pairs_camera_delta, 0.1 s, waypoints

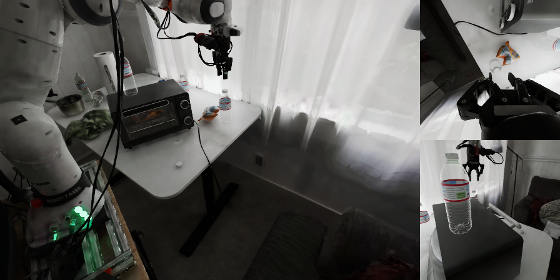R 56 -296 940, 5 78 62, -44 -54 72, 50. Camera 632, -6 -78 -63

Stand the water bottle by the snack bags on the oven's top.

position x=+11 y=+13 z=+21 rotation rx=+1.1 ry=-1.0 rz=-1.0 grip=-1
